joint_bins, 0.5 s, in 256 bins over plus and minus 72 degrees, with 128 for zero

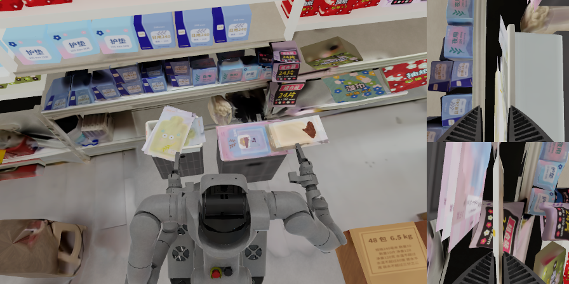R joints -79 -42 -3 -68 -60 10 -50, 455 -464 515, 99 10 0, -1 15 99, 7. L joints 97 13 12 -105 81 14 35, 393 201 547, 100 -4 1, 1 0 -100, 32. Camera -197 41 1818, 47 -2 -88, -3 -100 1

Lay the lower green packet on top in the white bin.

128 128 128 128 128 128 128 0 155 136 123 104 123 125 125 78
